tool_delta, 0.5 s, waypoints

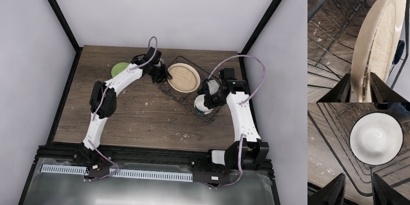R 267 807 408, -16 96 22, 94 8 33, 31. L 80 852 587, 70 71 11, 70 -70 11, 22. Camera 990, 0 89 46, 100 1 0

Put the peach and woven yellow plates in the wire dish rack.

R500500500500500500501 L499495514496496501478
